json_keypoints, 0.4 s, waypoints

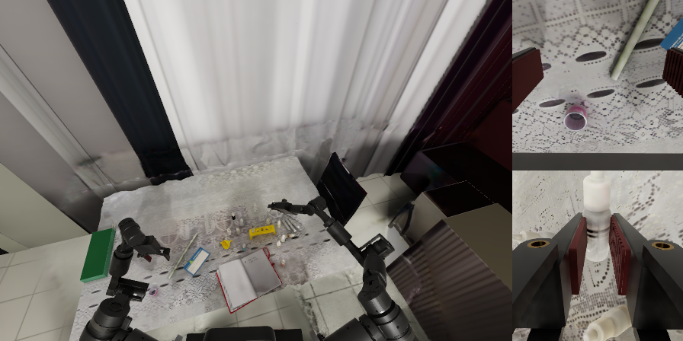R 699 -140 72, 54 46 -70, -11 -79 -60, 17. L 377 462 121, 0 -2 -100, 2 -100 2, 86. Camera -74 -48 1244, 68 0 -73, -4 -100 -3
{"right": {"points": [634.0, -195.7, 156.0, 700.7, -125.8, 82.6, 696.7, -154.8, 60.5]}, "left": {"points": [377.0, 463.6, 241.3, 377.6, 408.8, 122.1, 375.6, 514.4, 120.4]}}

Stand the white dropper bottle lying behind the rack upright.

{"right": {"points": [629.4, -211.3, 142.8, 696.5, -134.3, 78.0, 702.0, -159.4, 61.1]}, "left": {"points": [377.0, 463.5, 241.1, 377.4, 408.7, 122.0, 375.4, 514.3, 120.2]}}
